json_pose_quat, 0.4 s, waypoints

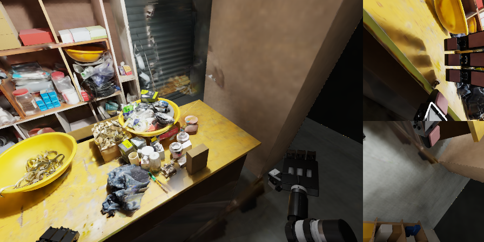R 517 -474 144, 76 18 -62, 19 -98 -6, 117, tips -37 85 167, 69 210 227, 67 239 202, 64 257 170. L 332 405 22, 51 -78 -35, -86 -47 -22, 44, tips -21 -100 154, -24 -142 157, -30 -164 133, -34 -183 108. Base. Camera 112 -4 815, 78 -2 -62, -3 -100 0
{"right": {"position": [0.517, -0.474, 0.144], "rotation": [0.069, -0.897, -0.071, -0.430], "gripper": 0.117, "thumb": [-0.037, 0.085, 0.167], "index": [0.069, 0.210, 0.227], "middle": [0.067, 0.239, 0.202], "ring": [0.064, 0.257, 0.170]}, "left": {"position": [0.332, 0.405, 0.022], "rotation": [0.210, 0.672, -0.472, 0.530], "gripper": 0.044, "thumb": [-0.021, -0.100, 0.154], "index": [-0.024, -0.142, 0.157], "middle": [-0.030, -0.164, 0.133], "ring": [-0.034, -0.183, 0.108]}, "base": [0.000, 0.000, 0.000]}

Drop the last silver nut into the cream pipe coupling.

{"right": {"position": [0.516, -0.474, 0.145], "rotation": [0.072, -0.898, -0.073, -0.429], "index": [0.068, 0.210, 0.227]}, "left": {"position": [0.333, 0.405, 0.019], "rotation": [0.210, 0.672, -0.473, 0.530], "gripper": 0.043, "index": [-0.025, -0.141, 0.157], "ring": [-0.035, -0.182, 0.107]}}
